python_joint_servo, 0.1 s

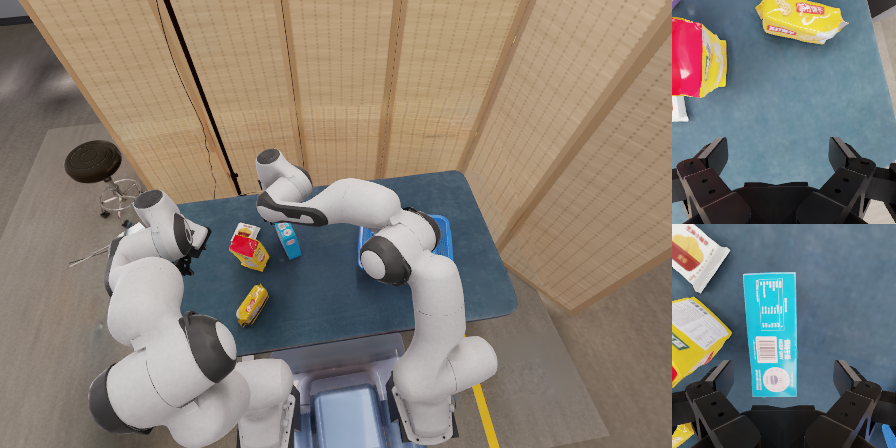R joints 11 37 31 -85 -21 117 -18, 580 160 210, 2 0 -100, 34 -94 1, 85. L joints 3 -17 20 -141 7 125 82, 401 433 272, 1 0 -100, -95 32 -1, 85. Camera -151 6 1261, 55 -2 -84, -8 -100 -2
right.servo_j([0.199, 0.644, 0.546, -1.481, -0.371, 2.043, -0.315])
right.gripper.move(0.085)
left.servo_j([0.060, -0.303, 0.357, -2.466, 0.127, 2.179, 1.440])
left.gripper.move(0.085)

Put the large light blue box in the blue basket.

right.servo_j([0.222, 0.708, 0.545, -1.392, -0.376, 1.993, -0.344])
